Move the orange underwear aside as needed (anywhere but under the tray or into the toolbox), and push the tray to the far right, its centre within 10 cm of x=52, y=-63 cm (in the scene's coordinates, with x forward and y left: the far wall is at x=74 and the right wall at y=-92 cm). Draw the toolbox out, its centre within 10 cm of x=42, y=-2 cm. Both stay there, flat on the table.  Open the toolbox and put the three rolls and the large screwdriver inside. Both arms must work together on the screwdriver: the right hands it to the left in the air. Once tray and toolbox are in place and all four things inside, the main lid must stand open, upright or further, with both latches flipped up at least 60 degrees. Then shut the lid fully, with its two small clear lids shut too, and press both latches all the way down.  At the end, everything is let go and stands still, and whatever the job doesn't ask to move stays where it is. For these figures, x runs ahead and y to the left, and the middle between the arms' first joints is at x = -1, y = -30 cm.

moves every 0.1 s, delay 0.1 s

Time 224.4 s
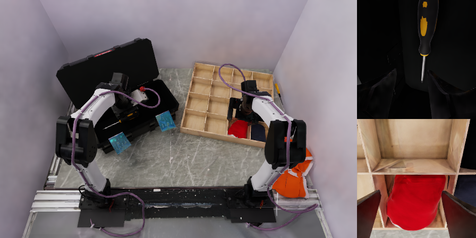C559 R577726383506594533598500480087 L434716388502594535549530418045

R502519494 L507449489506498501500
R502521494 L508440489509498502500
R502519493 L508445493509498500500
R501518493 L505445489510496499500
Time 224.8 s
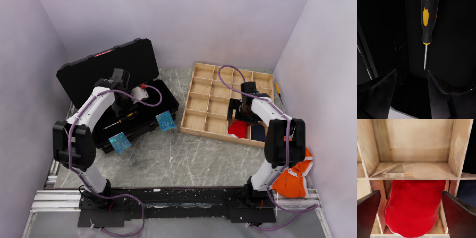C559 R577728383507594534598500480087 L436704386498592539547535419045

R501518492497498500500 L501446485509494498500
R501518492497498500500 L500452485508494497500
R500517491497498500500 L496452481510491492507
R500515491497499500500 L490456476511488488507
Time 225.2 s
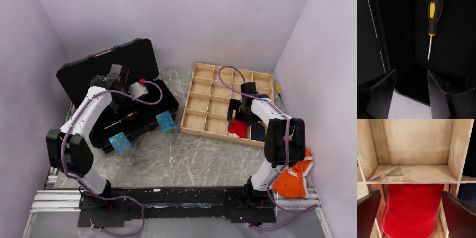C559 R577729384507594534598500480087 L435695383497590543549539422046

R500514491497499500500 L484461471512484484511
R500514490497498500500 L479467468511482480506
R500514490496498500500 L479476466509481478510
R500513491497498500500 L482479469509482476506
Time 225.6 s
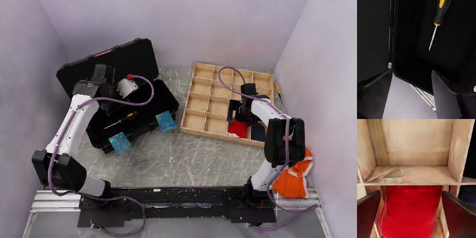C559 R578731383507594534598500480087 L428685376498585553563542435058

R500510496498499500495 L486481469508483475510
R500510498499499500495 L487480470509483475506
R500510498499499500494 L488479470510484475510
R500507499 L489480470510485475506
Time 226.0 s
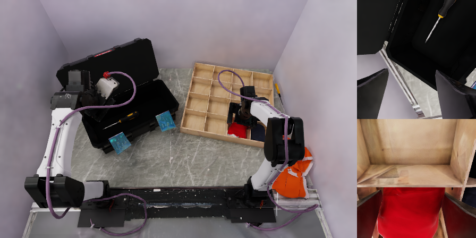C559 R577734382506594532598500480082 L419681367501580560582534453069

R500506499 L490481470510486475510
R500504498 L494482473509487476507
R501504498 L501485480507492479505
R501504498499500499460 L505487484507494481506
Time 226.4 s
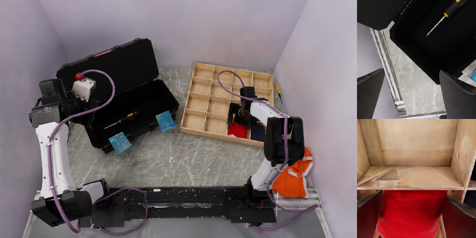C559 R577734382506594533598500480079 L410676359502574567594522473079

R501504498499500499460 L506488486506496483506
R501503499499500499460 L505487487507496485500
R501503499499500500460 L506487488507497487500
R500502499499500500460 L509487490507498488500
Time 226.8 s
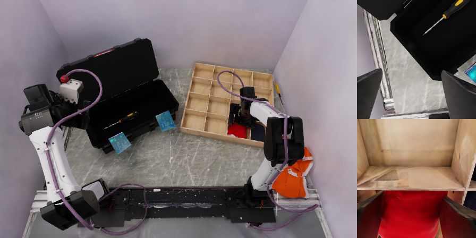C559 R577735382506594532598500481071 L407675355504572570598512482085

R500500500500500500460 L500500500500500500500
L500500500500500500500
hold
L501498500
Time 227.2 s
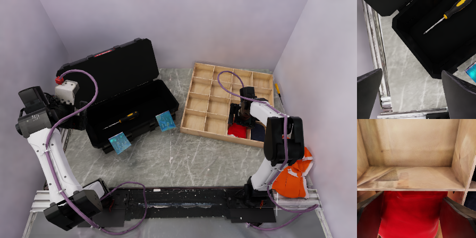C559 R577735382506594532598500481071 L405675353504571570598509485085

L503495501
L504495501
L504495501
L504495501
L503495501
L503495501
R500501499 L507492500504501497500
R501502498 L511488499506502495500
R501501498 L513486498507502493500
R500501498 L513486498506502492500
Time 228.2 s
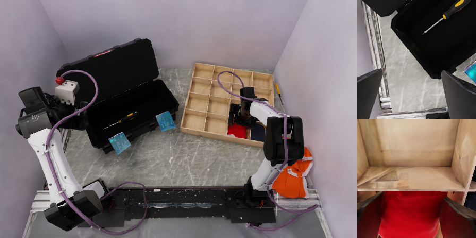C559 R577735382506594532598500481071 L406674353505570571598509484085

R500501498 L511487498505501492500
R500501498 L509490499504501493500
L507491499503500495500
L503490497503499495500
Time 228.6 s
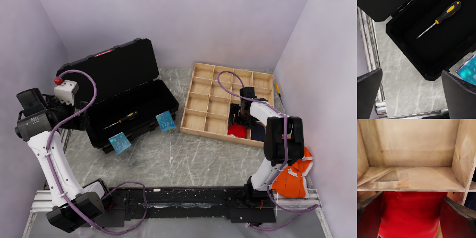C559 R577735382506594533598500481071 L409673353510567573598505482085

R500501498 L500490494503497495500
R500501498 L498489493503496494500
R500501498 L499489494503497494500
R500501498 L502490496503498495500
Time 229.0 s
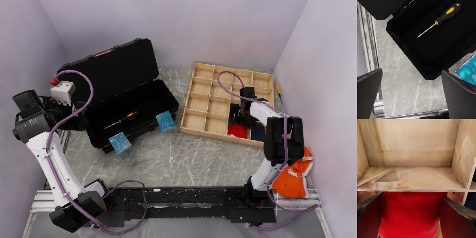C559 R577735382506594533598500481071 L407672352509566574599502486085

R500500498 L504490498503500496500
R500500498 L505491499503500497500
L504491499502500498500
R500501498 L503491498
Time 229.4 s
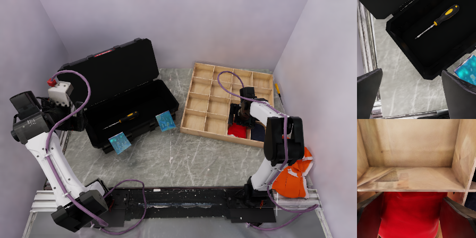C559 R577735382506594533598500481071 L407672351510565575599500486085

R500500498 L502493499
R500501498 L502495499
R500500498 L502499499
R500500498
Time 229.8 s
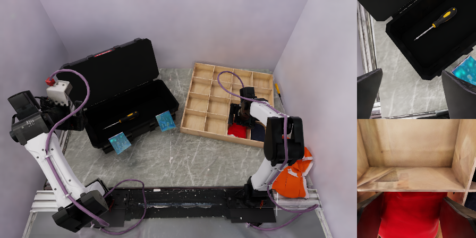C559 R577735382506594533598500481070 L408670351511564576599499486085

R500501498
R500501498
R500501498
R500500498
R500491498
R500482498
R500460498
R499438498
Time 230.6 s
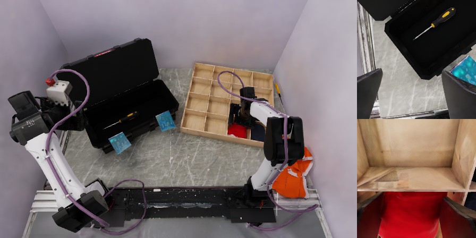C559 R577735381506595532598500481070 L408670351511564576599499487085

R495422501501498500490
R490413503504496501490
R479420505508493501490
R468431504509489501490
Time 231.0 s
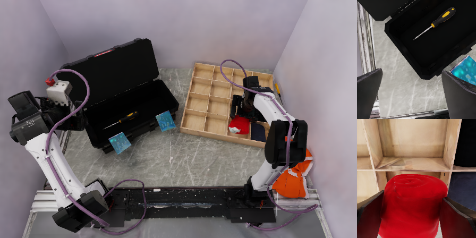C559 R577718384506594533598501481070 L408670351511564576599499487085

R458446504510485501490
R456453508512484501490
R461457511514486502490
R461456514516486502490
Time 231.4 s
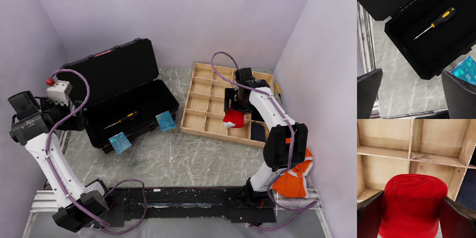C559 R565709386500592538600502495070 L408670351511564576599499487085

R459452519519486503490
R459450522520486504490
R456448525522485504490
R456448525522485504490
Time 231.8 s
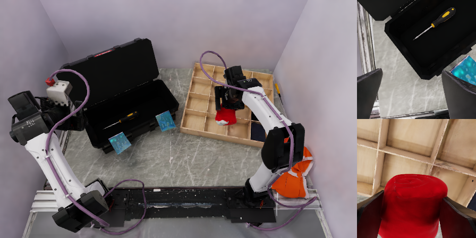C559 R554704388494589544600503508070 L408670351511564576599499487085

R457450524522485504490
R455451524521485505490
R454452524521485505490
R454454523520486505490
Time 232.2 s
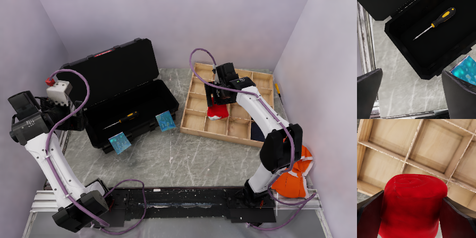C559 R543698392485583554597503522070 L408670351511564576599499487085

R451457521519486506490
R449460518518486506490
R450461516517487506490
R447461514517487507490
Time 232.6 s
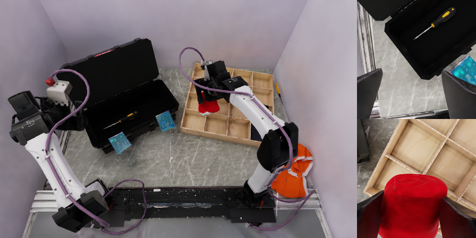C559 R531694396476577560594502535070 L408670351511564576599499487085

R445461512517488508490
R445462510516489508490
R444463507515489509490
R443462506515490510490
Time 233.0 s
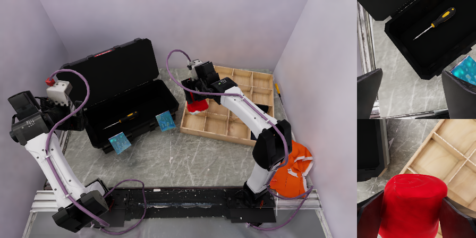C559 R517692396467572562589501546070 L408670351511564576599499487085

R443462505515490510490
R456463506513493509490
R456462505513493510490
R454462505513493510490
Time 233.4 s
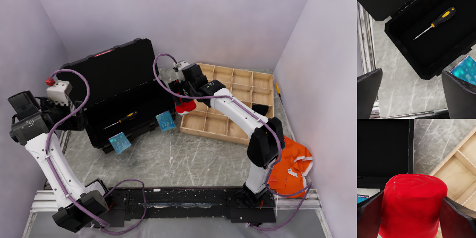C559 R503692395459567561584502554070 L408670351511564576599499487085

R447461503514492511490
R454462503512493510490
R454463502512493510490
R454461503512494511490
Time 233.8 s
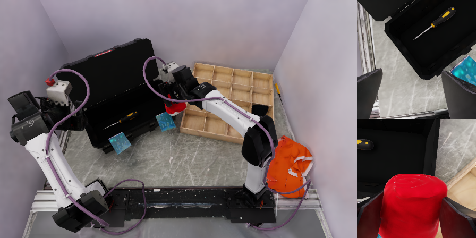C559 R492691394452563561580502561070 L408670351511564576599499487085

R445460502513492512490
R453463501512493511490
R452465500511493511490
R453462500512493511490
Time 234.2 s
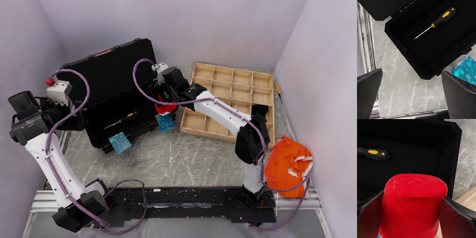C559 R480691394446559560575502566070 L408670351511564576599499487085

R446457501513492513490
R455457500512493512490
R454459498512493511490
R453459499512493511490
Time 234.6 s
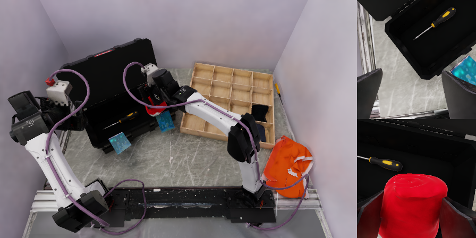C559 R469691393440555559571502570070 L408670351511564576599499487085

R446458499512492512490
R442465496512491512490
R444473493510491510490
R454474494509492509490
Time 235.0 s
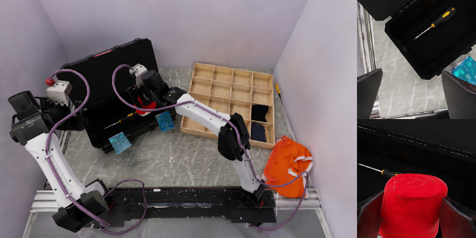C559 R456691393434550557566501575070 L408670351511564576599499487085

R461482495507494508490
R466489496506495506490
R470489497506496506490
R472496496504497505490
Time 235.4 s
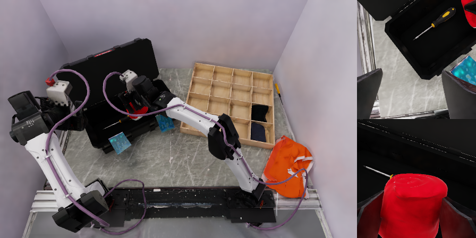C559 R447698391432550553562501578070 L408670351511564576599499487085

R476501495503497504490
R478500496503498504490
R479503498503499503490
R479505499502499503490
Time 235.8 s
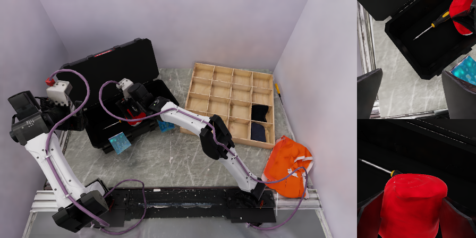C559 R444710390434556550560500580070 L408670351511564576599499487085

R480495499503499504490
R482494499503499504490
R484491500503499505490
R484485501503500505490
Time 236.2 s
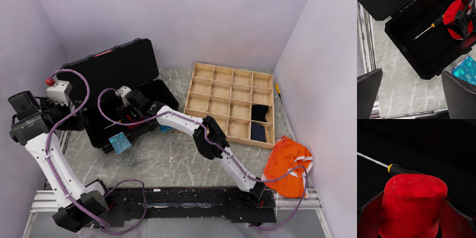C559 R442722389437561547560500580070 L408670351511564576599499487085

R484486501503500505490
R484485501503500505490
R486488500503500504490
R487491499502500504490
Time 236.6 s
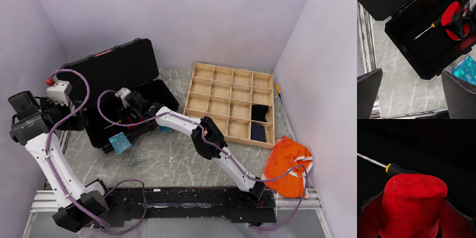C559 R442725389437562547560500580070 L408670351511564576599499487085

R488494499502500503490
R488494498502500503490
R489496498
R489499498501500502490
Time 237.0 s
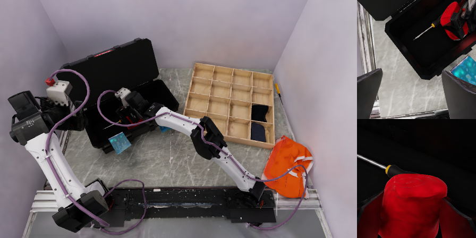C559 R441725389437561547560500580070 L408670351511564576599499487085

R490502497
R490503497
R491503497
R492503496
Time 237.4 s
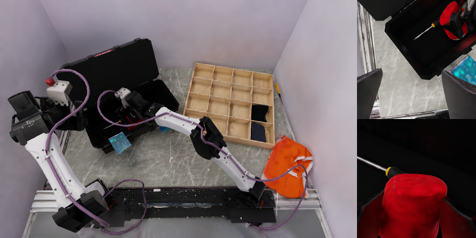C559 R440726390436561547560500580070 L408670351511564576599499487085

R492502496
R493502496
R493503496500500500519
R493502496500500500519
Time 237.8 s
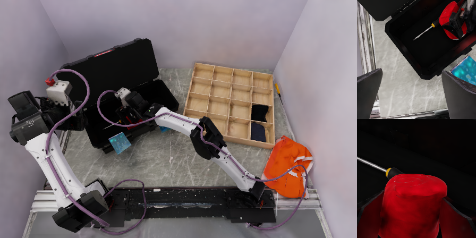C559 R440726390436560548560500580070 L408670351511564576599499487085

R493502495499500500518
R495493497
R498492496
R500493498
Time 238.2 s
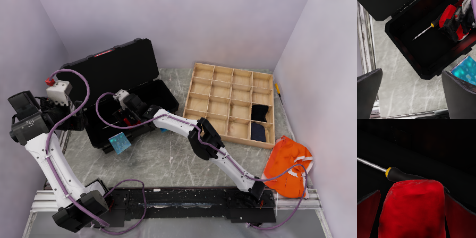C559 R439728390437561548560499580088 L408670351511564576599499487085

R499493498
R499493499
R499493499
R498494500
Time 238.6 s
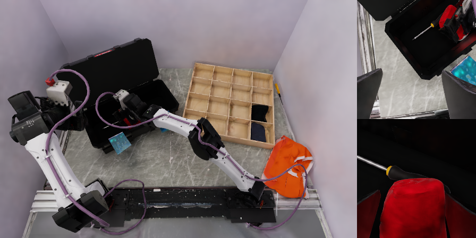C559 R439728389437562548560500580088 L408670351511564576599499487085

R498494501
R498494501
R498494501
R498494501
R498494501
R498494501
R498494501
R498495501
R498495501
R499495501
R499495502
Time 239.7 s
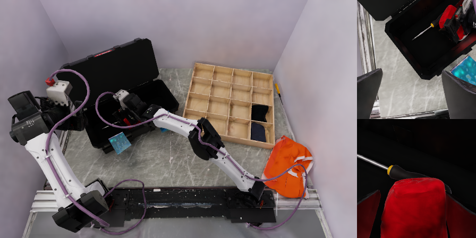C559 R439728389437562547560501580088 L408670351511564576599499487085

R499495502
R500496502
R500496502
R500496502
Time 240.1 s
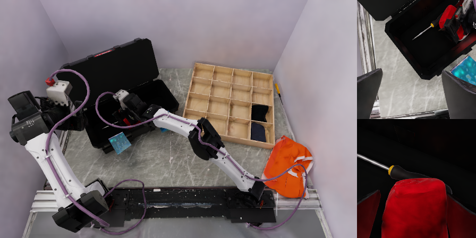C559 R439728389437562547560501580088 L408670351511564576599499487085

R500496502
R501497501
R501497501
R501497501
R501498500
R501498500
R501498500
R501498500
R501498500
hold
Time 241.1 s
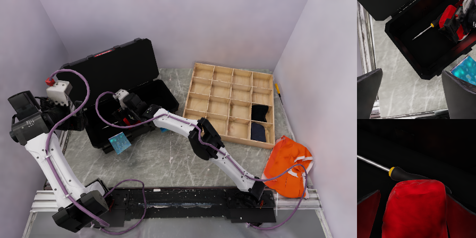C559 R438727389436561547560501580088 L408670351511564576599499487085

hold
hold
R501503500
R501504500
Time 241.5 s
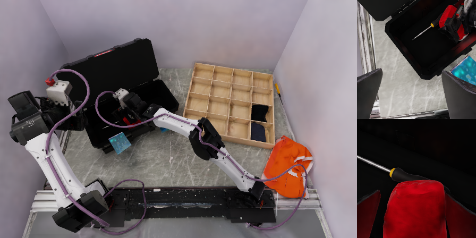C559 R438726389436560547560501580088 L408670351511564576599499487085

R501504500
R502495499500500500500
R504486498
R507464496502500502500
R511445494503500503500
R515431493503500504500
R518426494504500504500
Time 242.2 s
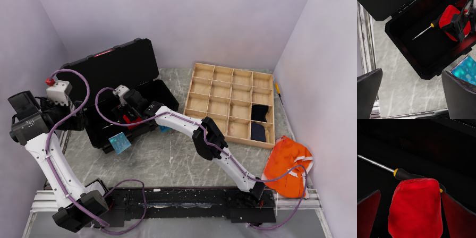C559 R439715388434557548560501580088 L408670351511564576599499487085

R523435496503500503500
R528446498502500501500
R538466503500503498500
R547480507498505496500
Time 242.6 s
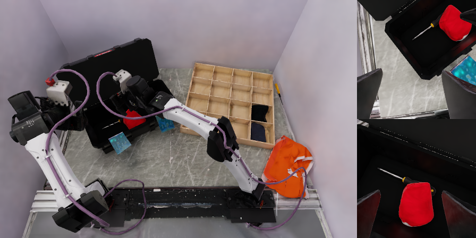C559 R443688386429547552559501580088 L408670351511564576599499487085

R554498512496508494500
R556507514495509493500
R552513513494509493500
R550516512494509494500
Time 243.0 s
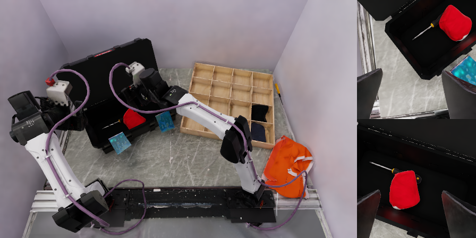C559 R458681387433549556564501576088 L408670351511564576599499487085

R550516512494509494500
R552516512494510494500
R537512510495508496500
R537512510495509496500
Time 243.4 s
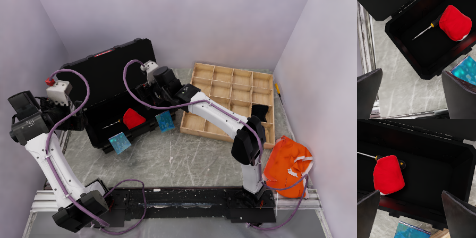C559 R472683390439553559570501571088 L408670351511564576599499487085

R539514509494509496500
R548518510493511495500
R540516509494509495500
R541513511494510496500
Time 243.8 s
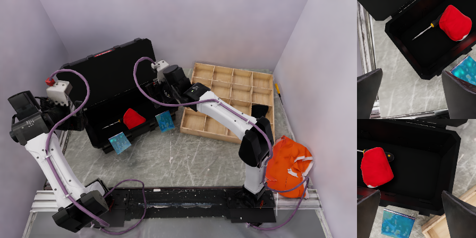C559 R483683392444556561575501567088 L408670351511564576599499487085

R542514510494510496500
R549518509493511495500
R539517507493509495500
R541515508493509495500
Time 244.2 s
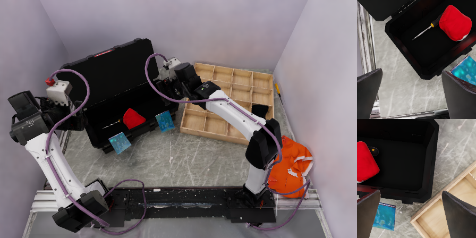C559 R494683394450558564580501561088 L408670351511564576599499487085

R541516508493509495500
R548519507492510495500
R539518506493508495500
R541517506493509496500
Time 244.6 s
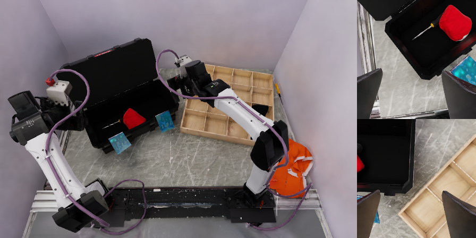C559 R506683397457561567584501554088 L408670351511564576599499487085

R540518504492508496500
R547521504491509495500
R538519503492507496500
R539520503491507496500
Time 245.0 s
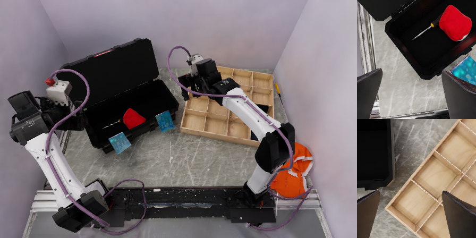C559 R518684399464563569589501546088 L408670351511564576599499487085

R539522500490507496500
R545524500489508496500
R551526499487510496500
R553527499487510496500
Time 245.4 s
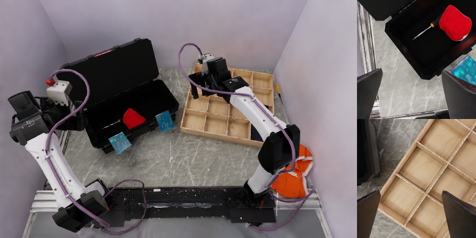C559 R529686401470566569592502538088 L408670351511564576599499487085

R550527497486509496500
R535525495488506497500
R535526494488505497500
R536527493487506497500
